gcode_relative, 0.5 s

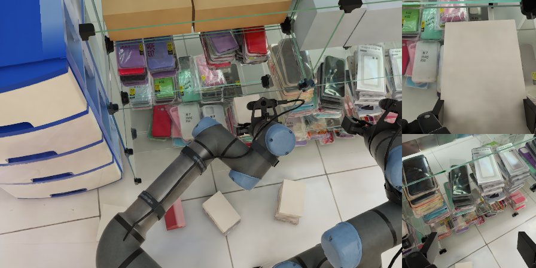R 316 -504 664, 60 -30 -75, -45 -90 0, 88. L 485 -294 355, 53 0 -85, -1 -100 0, 79. Camera -3 -5 1527, 38 -10 -92, -16 -99 4

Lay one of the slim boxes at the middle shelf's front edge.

T2 G91 G1 X8.3 Y-0.4 Z-9.6 A0.0 B0.0 C0.2 S87.6
